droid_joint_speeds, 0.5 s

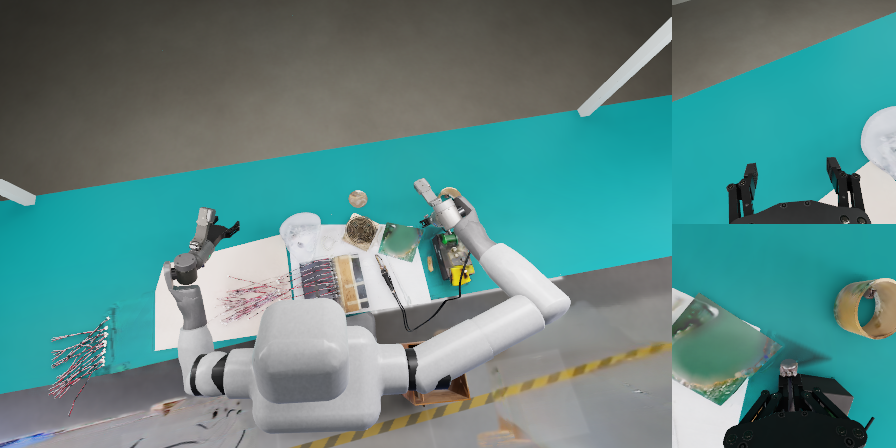R joints 106 65 -128 -93 92 54 -7, 469 -384 129, 29 -6 -96, 42 -89 18, 5. L joints 7 26 -19 -116 -10 56 -33, 469 337 170, 79 -21 -58, -26 -96 -1, 72. Camera 55 -49 1254, 34 0 -94, -3 -100 -1

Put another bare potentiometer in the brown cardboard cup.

[-0.14, -0.14, 0.07, 0.52, 0.28, -0.09, -0.06, 1.00, 0.00, 0.00, 0.00, 0.00, 0.00, 0.00, 0.00, 0.00]
